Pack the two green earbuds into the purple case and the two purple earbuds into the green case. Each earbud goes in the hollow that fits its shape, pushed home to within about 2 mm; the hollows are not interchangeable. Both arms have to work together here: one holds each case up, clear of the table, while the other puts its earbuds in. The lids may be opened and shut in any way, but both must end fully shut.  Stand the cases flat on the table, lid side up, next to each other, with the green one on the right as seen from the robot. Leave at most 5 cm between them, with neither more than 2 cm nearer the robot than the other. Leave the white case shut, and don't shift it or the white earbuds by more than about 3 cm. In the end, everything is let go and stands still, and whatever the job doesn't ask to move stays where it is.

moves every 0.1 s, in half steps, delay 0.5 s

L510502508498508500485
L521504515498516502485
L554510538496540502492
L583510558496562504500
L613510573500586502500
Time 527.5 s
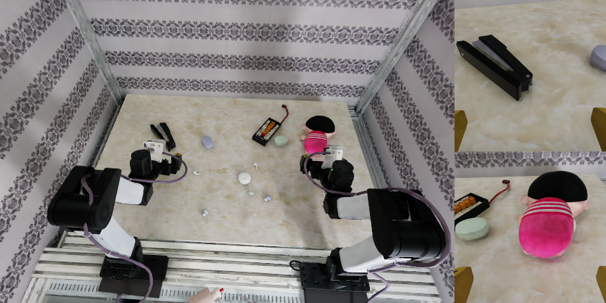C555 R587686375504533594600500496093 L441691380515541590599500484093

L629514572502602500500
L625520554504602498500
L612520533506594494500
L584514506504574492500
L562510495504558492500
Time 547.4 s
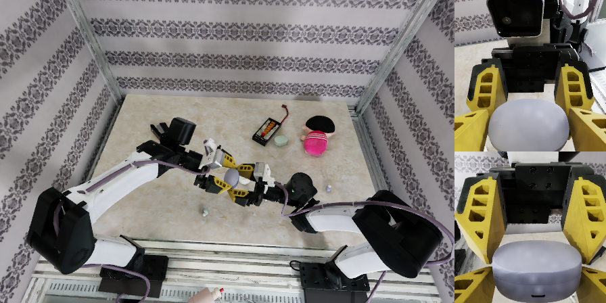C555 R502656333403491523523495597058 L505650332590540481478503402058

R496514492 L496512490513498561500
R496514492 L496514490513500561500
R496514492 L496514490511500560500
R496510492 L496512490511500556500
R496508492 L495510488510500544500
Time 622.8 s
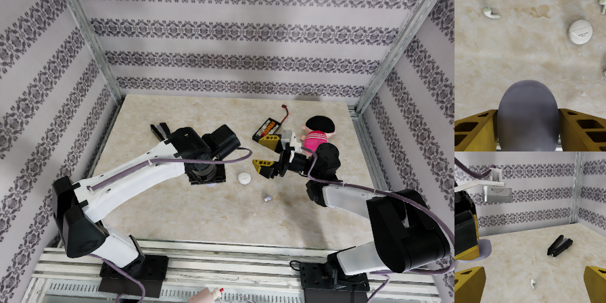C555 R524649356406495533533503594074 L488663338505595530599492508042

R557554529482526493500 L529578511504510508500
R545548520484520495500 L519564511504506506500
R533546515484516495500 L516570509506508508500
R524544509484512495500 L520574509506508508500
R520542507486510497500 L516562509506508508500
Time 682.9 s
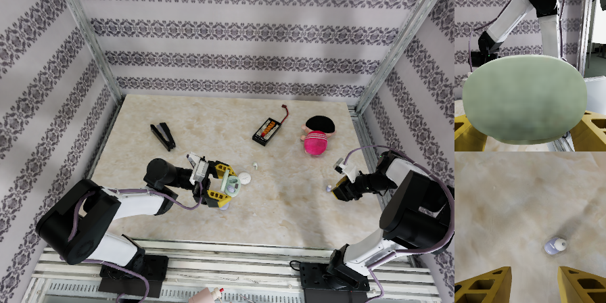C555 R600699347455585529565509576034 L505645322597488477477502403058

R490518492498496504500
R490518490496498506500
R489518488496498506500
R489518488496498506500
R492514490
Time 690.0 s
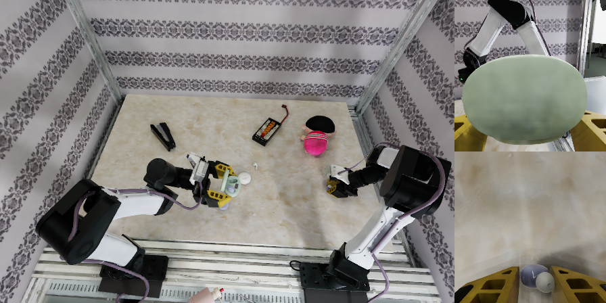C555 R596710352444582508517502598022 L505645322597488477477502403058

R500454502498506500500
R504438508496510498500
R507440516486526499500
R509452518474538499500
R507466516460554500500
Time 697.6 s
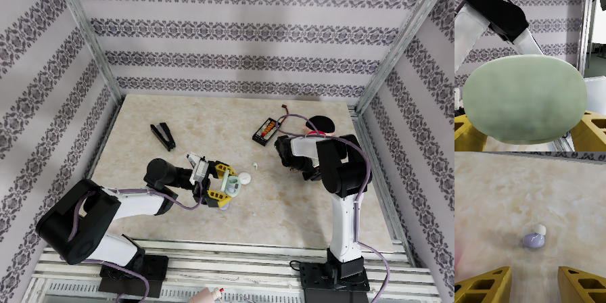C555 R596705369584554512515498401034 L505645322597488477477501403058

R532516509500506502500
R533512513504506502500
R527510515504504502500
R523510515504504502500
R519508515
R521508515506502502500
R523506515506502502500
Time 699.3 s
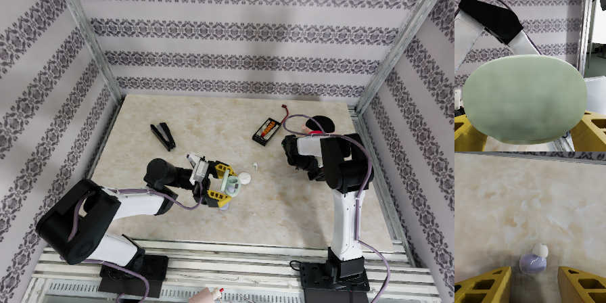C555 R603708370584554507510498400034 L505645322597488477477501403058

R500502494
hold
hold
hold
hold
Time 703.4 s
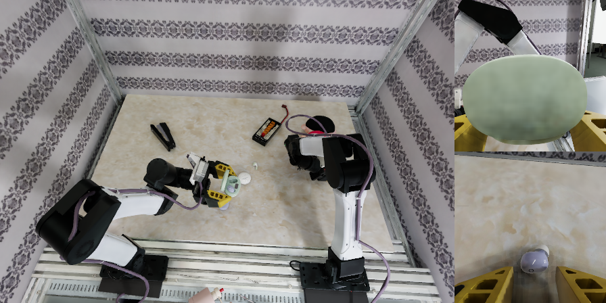C555 R605708370584554506508497400031 L505645322597488477477501403058

R502504500
R502504500
R502504498
R502502498
hold
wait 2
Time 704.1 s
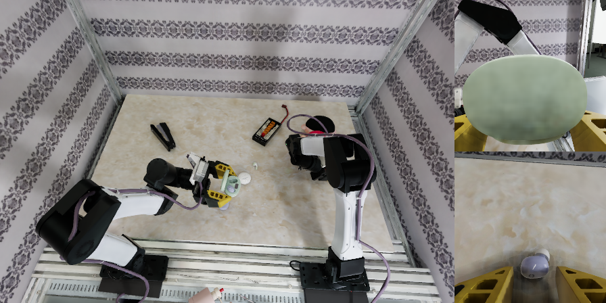C555 R606709370584554506508499400031 L505645322597488477477501403058

R502500500498500508500
R502500500499498516500
R504500500497498528500
R500500502498498540500
R492500508500496538500
R486502509502496534500
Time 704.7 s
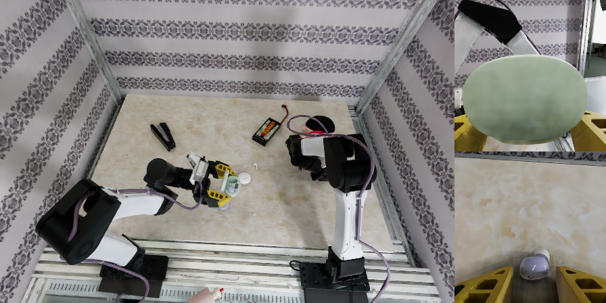C555 R606709370584554506508498400031 L505645322597488477477501403058

R480508507499494526500
R482510505501496520500
R484506505501498514500
R486502507503500512500
R488500507504500510500
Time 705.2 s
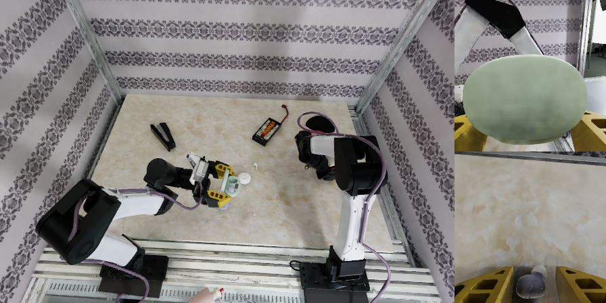C555 R609708369577563504508498400031 L505645322597488477477501403058

R488498507504500510500
R488498507504500510500
R492498506502500508500
R496498506
R498498504
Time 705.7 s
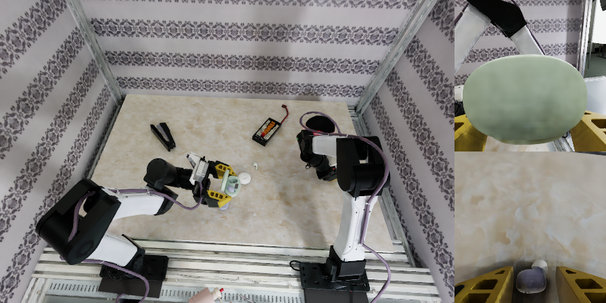C555 R608709369574568505510496401031 L505645322597488477477501403058

R498498504
R498498504
R498498504
R500498504
R500498502
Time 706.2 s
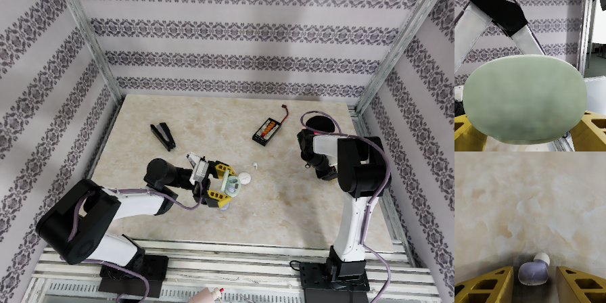C555 R607709369571571505510498400031 L505645322597488477477501403058

hold
hold
hold
R504496500500500498495
R506496498500500498495
R506496498500500498495
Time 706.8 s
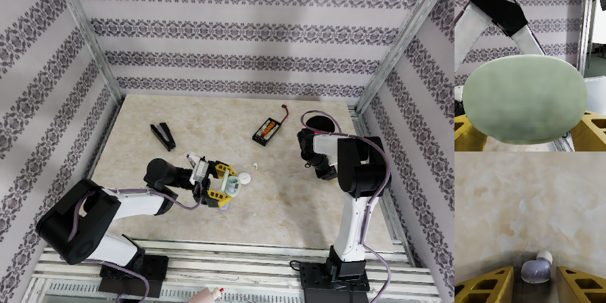C555 R607709370570571506510498400031 L505645322597488477477501403058

R506496498500500498495
R506496498500500498495
R504496498500500498495
R504496498502500498495
R504496498502500498495
R504498498500500498495
R504502496500500498495
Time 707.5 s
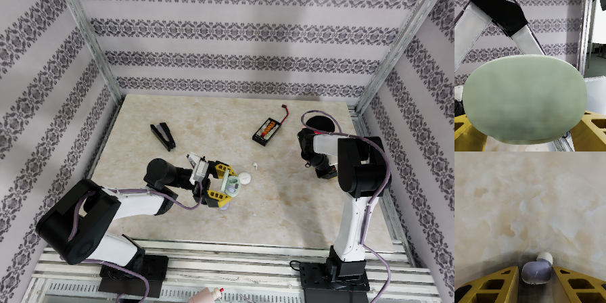C555 R607709370570571506510498400022 L505645322597488477477501403058

R502504496498500498508
R502504496
R502504496
R502504496
R502504496
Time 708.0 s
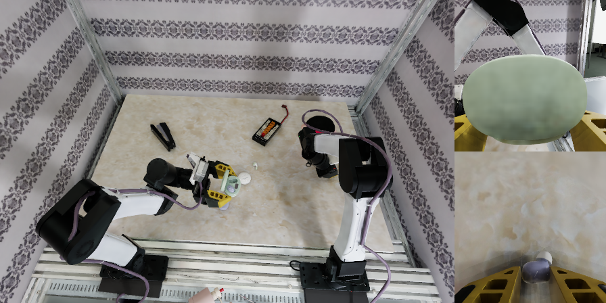C555 R607708370570571506510499400020 L505645322597488477477501403058

R500504498
hold
hold
hold
hold
hold
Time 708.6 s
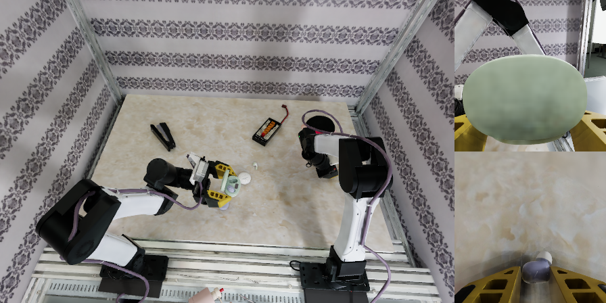C555 R607708370570571506510499400020 L505645322597488477477501403058

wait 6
R500490500
R500476500 L500502502
R492458496498496502500
R484440495496494506500 L502506502
R463432490493486518500 L502508502502502502500
R443430489489476529500 L502508502
R399428477480458549500 L502510502506504502500
R362428462469442566500 L504512502506504502500
R341424445463432576500 L506516502508506502500
R333422434464426580500 L506514500510508502500
R332420424466422580500 L506512500510508502500
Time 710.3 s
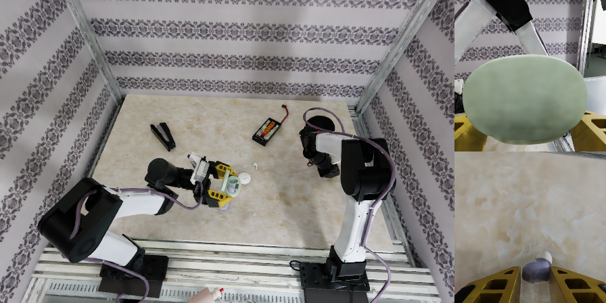C555 R606704368569572506512496401020 L505646322597489477477500403058

R332418416468420580500 L504508500514510499500
R334410410470420581500 L504506500514510499500
R335404406474420581500 L504508500514510499500
R339396399478420581500 L504504498514508499500
R341390393482420583500 L502502498514508497500
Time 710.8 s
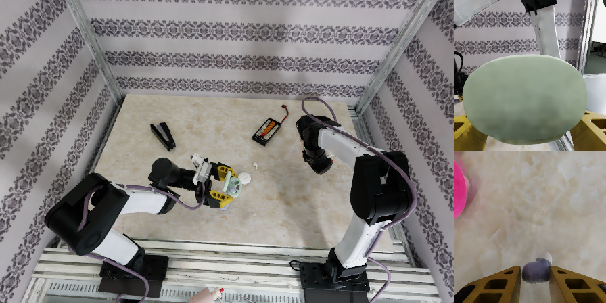C555 R584691363537592513547493412020 L506650323597491477477498403058

R349382389486422585500 L502502498512508497500
R353376385488424587500 L504504500510508500500
R360368380492426588500 L502498498512506497500
R364360378494426590500 L502494498512506497500
R374362384496434586500 L502496498510506498500
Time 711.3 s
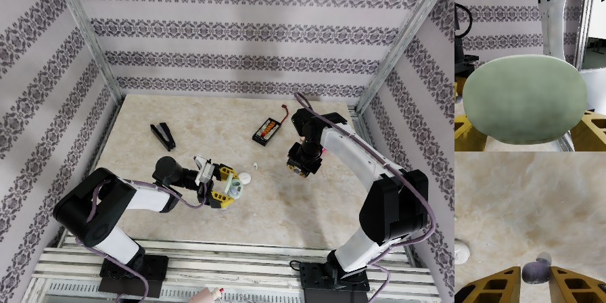C555 R557678350492600505582509443020 L507653324596493474474499403058

R383364391496440582500 L502498498508506500500
R402390422495458564500 L502498498508506500500
R420410450496474548500 L500496498508506498500
R433432473496486536500 L500496498506506500500
R439450485495492528500 L500496498506506500500
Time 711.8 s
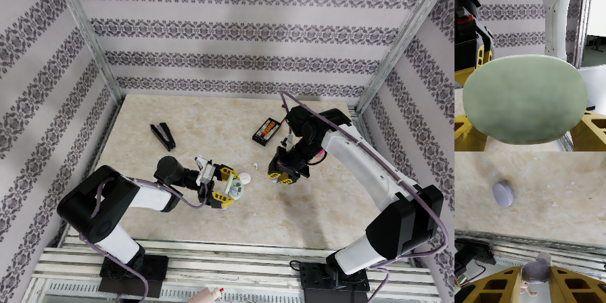C555 R532659332450586485587547484020 L507654324596493473473501404058

R440466495493494522500 L500494498506504498500
R440476503493498520500
R444480507493498520500
R450478504495500520500
R458474500495498520500
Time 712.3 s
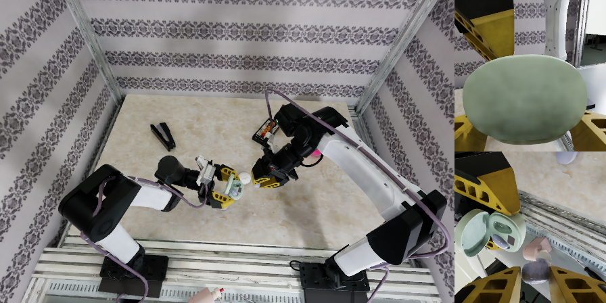C555 R520649324438575476577563499020 L507654324596494472472502404058

R464470498495498520500
R470470495495498520500
R472470495495498520500
R472470493495498520500
R474470493495496518500
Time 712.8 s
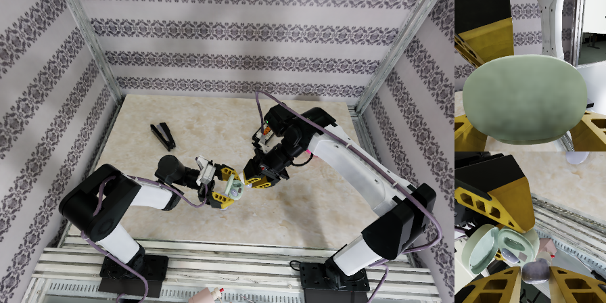C555 R515651325438574475577564499020 L507654323595494470470504405058

R476472491495496516500
R478474491495496516500
R482480493495496514500
R490490496496498508500
R498496500
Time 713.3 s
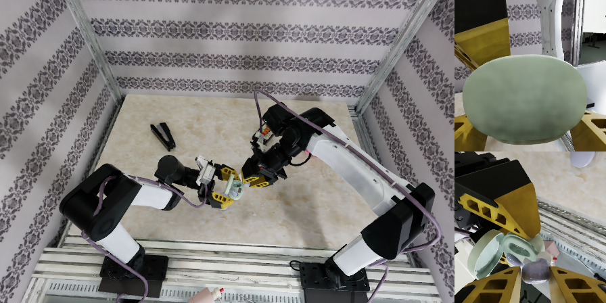C555 R513651325437574475576565498020 L507654323595494470470505405058

hold
hold
hold
hold
hold
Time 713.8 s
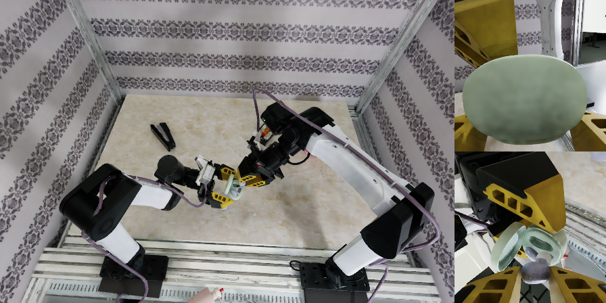C555 R510647324432568472571570498020 L507654323595494469470505405058

hold
R498506500
R494510500500498498500
R494510502
R494516502
R492516502
R492518500
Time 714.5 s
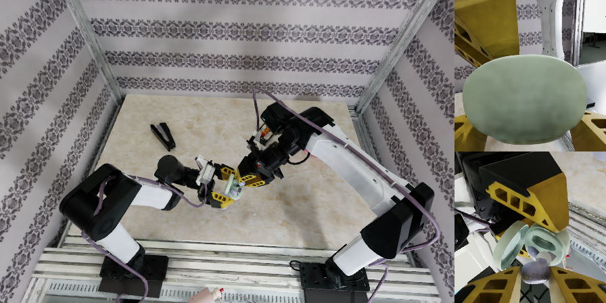C555 R510647324432568472571571498020 L507654324595494470470505405058

R494520498
R496522496
R500522494
R502522494496500494500
R502522492496500494500
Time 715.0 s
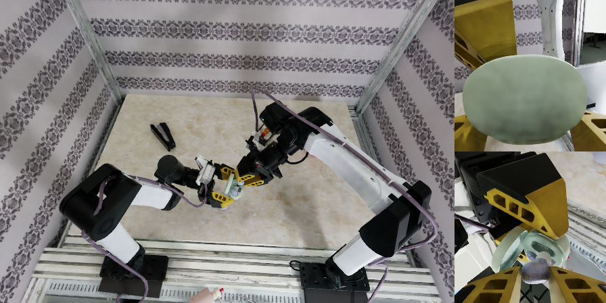C555 R509648325432568472571571499020 L507654324595493470471505405058

R502522492496500494500
R502518494496500494500
R502510498
R502506502
R502506500
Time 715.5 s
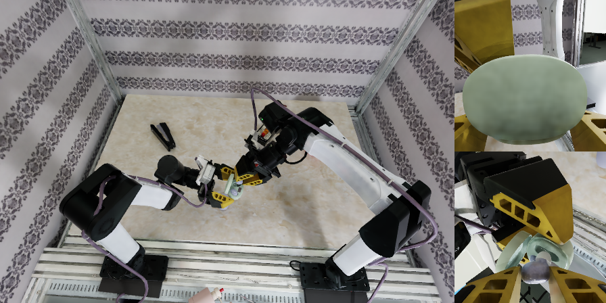C555 R508648326431567473570571499020 L507654324595493470471505405058

R502506500
R502504500
R502504500
R502504500
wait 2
R504502500500500498514
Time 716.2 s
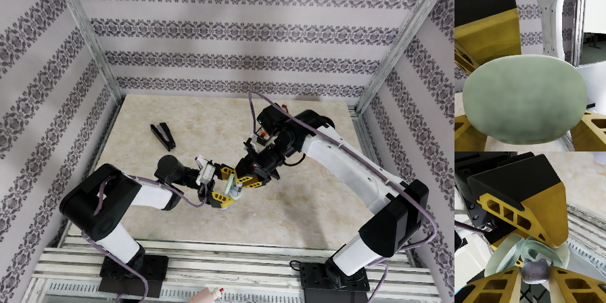C555 R508650325432568472571570498020 L507654324595494470470505405058

R504502500500500500507
hold
L500494498
R498496500 L500494498
L500494498
L500496498
L500496498
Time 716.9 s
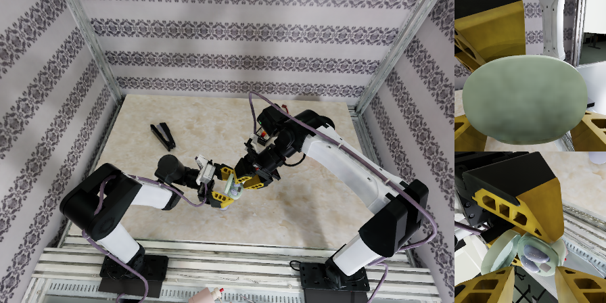C555 R509651325434569472573569498027 L507655324595494470471503404058

L500496498
R498496498 L500496498
L500496498
L500496498
R496492496502498502495 L500496500
R494486494502498502495 L500496498
R490488492502498502495 L500496498
R484490491504498502495 L500496500
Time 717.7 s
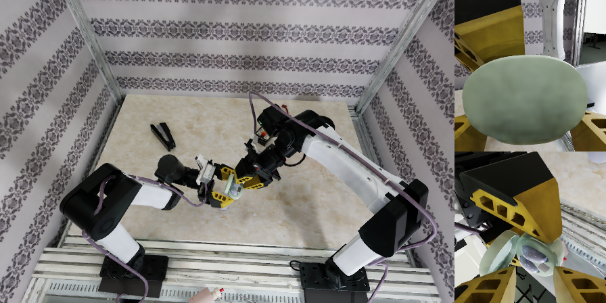C555 R509651325433569471572569497027 L507655324595494470471503404058

R484494493504498502495
R484498493504498502495
R490502496504500500495
R494504498504500500495
R498494498504500500495
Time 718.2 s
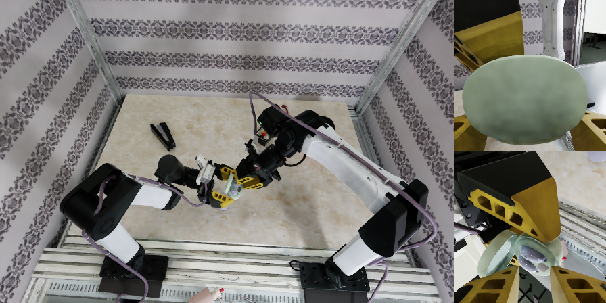C555 R509651325433569471572569497021 L507654324595494470471504405058

R502484496504500500495
R514470493
R524458491
R528454491
R529452487506498500500
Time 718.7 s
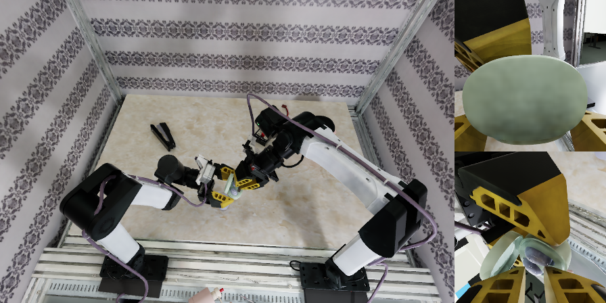C555 R508651324433568470572570497012 L507654324595494471471504404058

R526456489508498502500 L500504498
R520458489508498502500 L500506498
R516462489508500504500 L500506498
R514462491508500504500 L500504498
R514462493508500504500 L500504498
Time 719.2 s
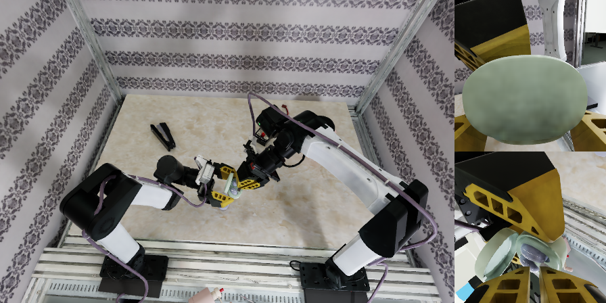C555 R509650323433568470572569497006 L507653324595493471471507404058

R514464493508500504500 L500504498
R512468493508500504500
R508480494
R504494498
hold
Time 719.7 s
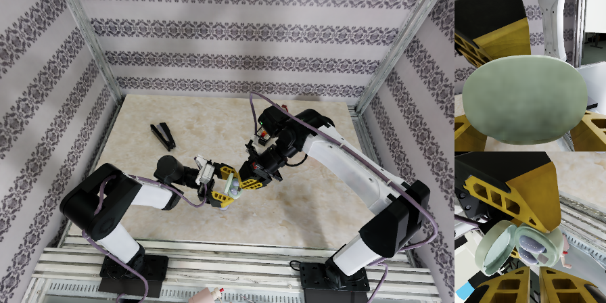C555 R510649323434568469572569497006 L507653324595493471471506404058

R500506504
R500506504
R498504504
R498504504
R498504504
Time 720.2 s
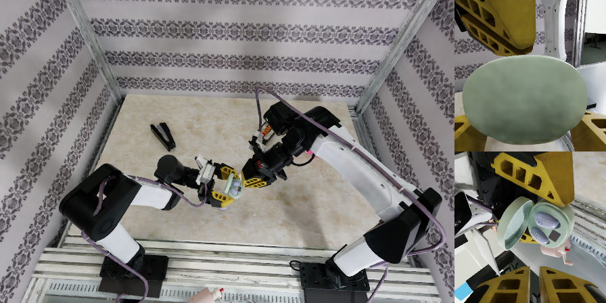C555 R511644321432568472571571499006 L507654324595493471471505404058

R498506504
R498506504
R498504504
R498504504
R498504502
R498504502
R500504502
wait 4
R500500502508494500500 L502502502
R500498506514486497500 L502502506500496500500
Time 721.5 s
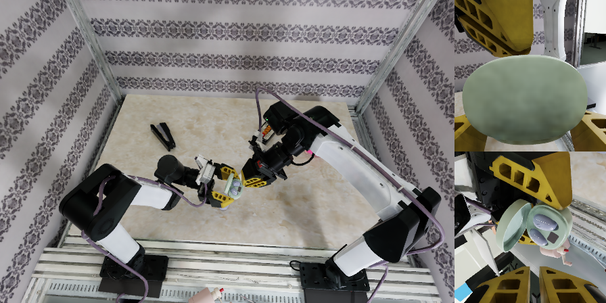C555 R511645322433568472571570499006 L507654324595494471471505404058

R501496512536466496500 L507502512498492500500
R503494516552450496500 L509502520498486500500
R507494518570430497500 L513502531498478498500
R509494520580416496500 L518502543496472496500
R509496518588408498500 L518502547496468496500
R511498518590406500500 L518504549496468496500
R509496512592408502500 L516506547496470496500
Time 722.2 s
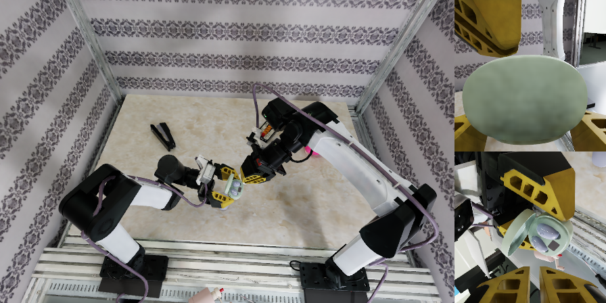C555 R511644326435572475571569517006 L507654324595494471471504404058

R503492512594410506500 L514508543496472498500
R490484508586420506500 L512508537496478498500
R480476505580430508500 L509510532496482500500
R462476504560450505500 L507510526498486500500
R450480504542466500500 L505512522498488500500
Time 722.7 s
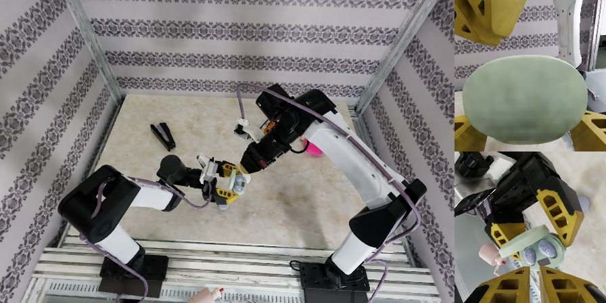C555 R512642331444582484549548573006 L510653328598492482482503402058

R448490506526482497500 L505510520498490500500
R446496510518492495500 L505512518498492500500
R460518510510496494500 L505512518498492500500
R470528507506500496500 L503512514500494502500
R478524505 L502506510
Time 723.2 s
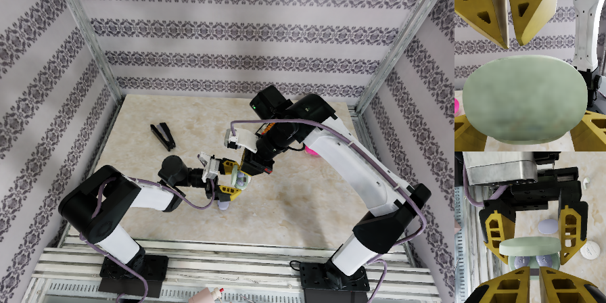C555 R509641332449586495511512599006 L511653331599491489490502401058

R480524505 L500500506
R484518501
R486508499
R488502499
R490500496
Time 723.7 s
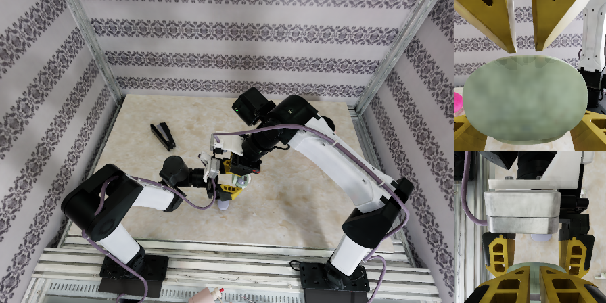C555 R503643333452588499504504600006 L511654333599491493493501400058

R490500496
R490500496
R494500496
R498498496
R502494498
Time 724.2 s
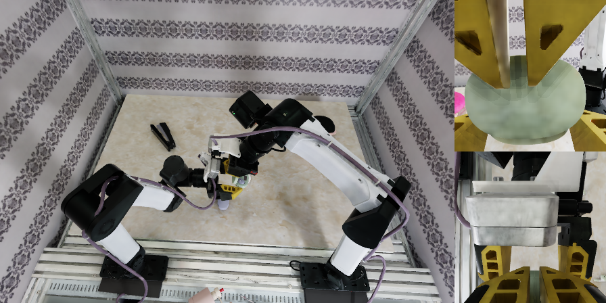C555 R501645334453588499504503600006 L511655333599491493493502400058

R502490498
R502488498
R502488496
R502490498
R500494498
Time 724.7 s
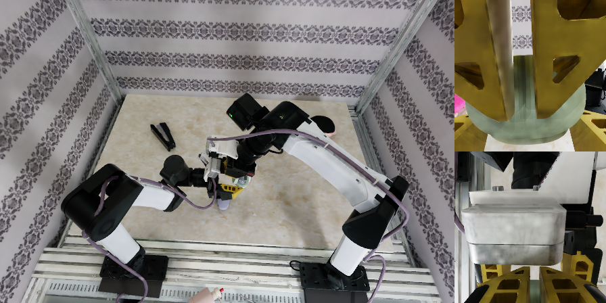C555 R500647334453588499505503600006 L511655333599491493493501400058

hold
hold
hold
R510502500500498502500
R518502499500498504500
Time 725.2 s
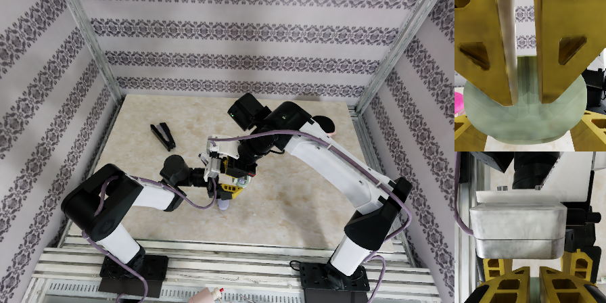C555 R500646334452588501505502600006 L512655333599491493493502400058

R532506499500498508500
R540508496498498510500
R540510500499498514500
R534510502499496520500
R526510503501494526500
R520508503503492528500
R508502502503492524500
R502496504503490524500
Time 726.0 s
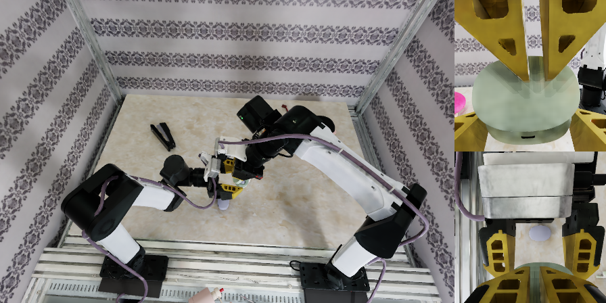C555 R506646332450587502507502600006 L512655333599491493493502400058

R500496504503490524500
R506498504501492522500
R506496500501492520500
R504490500503492520500
R506490500503492520500
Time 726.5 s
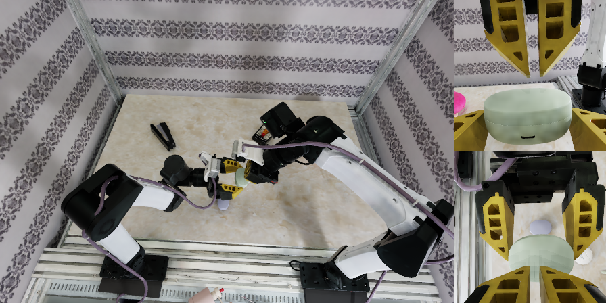C555 R513649332442582503508503600006 L512655333599491493493502400058

R506492500501494516500
R502494500501494514500
R496498500500492510500
R496502500500492508500
R496502500500494506500
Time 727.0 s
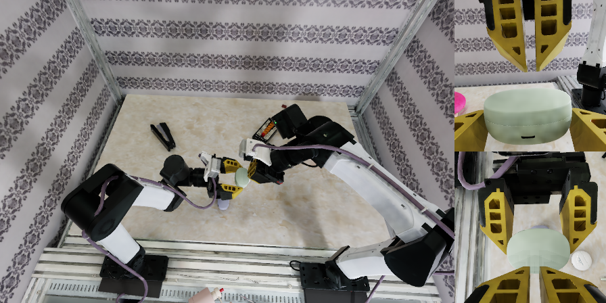C555 R515648332435576503507502600006 L512655333599491493493502400058

R496502500498494506500
R496502500498496506500
R498502500
hold
hold
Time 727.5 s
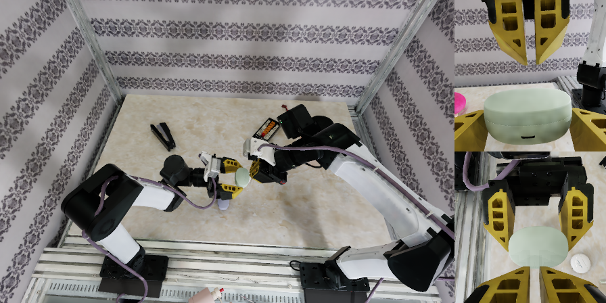C555 R516647332432573503506502600006 L512654333599491493493502400058

hold
hold
hold
R500502502498508498540
R500500502494516496540
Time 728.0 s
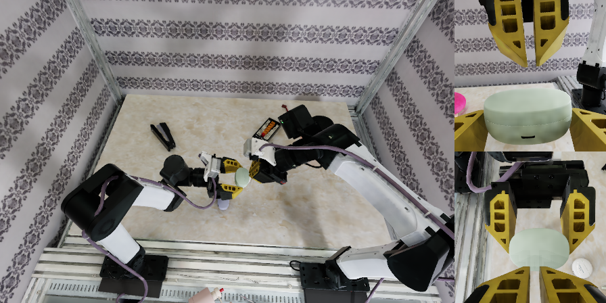C555 R516647332430571501504502600006 L512654333599491493493502400058

R498500504488540493532
R496498506482560491512
R496498508473586487506
R497496514467606483500
R499500522463622482500
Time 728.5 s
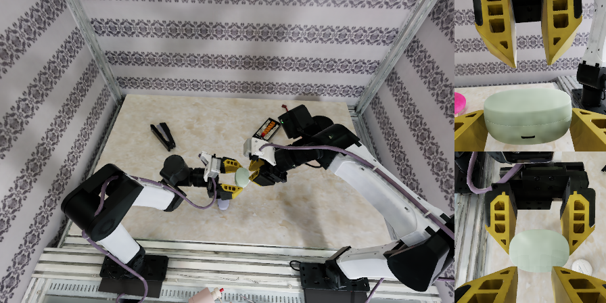C555 R516647332430571501505503600044 L512654333599491493493502400058

R503496528463632482500
R506494534465636482500
R512504534463636478500
R519516527465626478500
R525516521469616477500
